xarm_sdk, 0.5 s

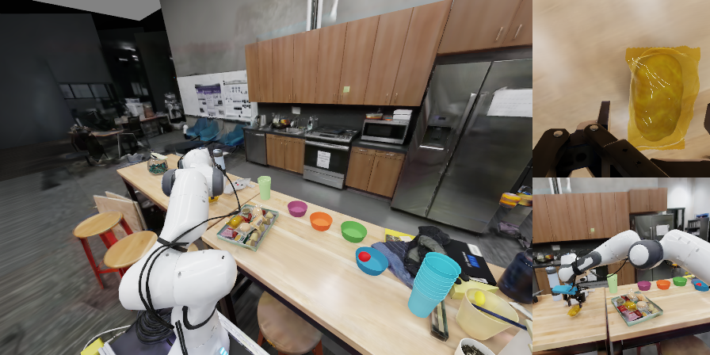R 564 567 58, 3 5 -100, 50 86 6, 78. Camera -127 -335 701, 75 49 -44, 52 -85 -5
arm.set_servo_cartesian([563.9, 567.1, 57.6, 176.8, 0.3, 149.9])
arm.set_gripper_position(748)

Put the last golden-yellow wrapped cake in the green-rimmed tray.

arm.set_servo_cartesian([572.5, 572.9, 15.2, 175.3, 1.1, 150.5])
arm.set_gripper_position(752)
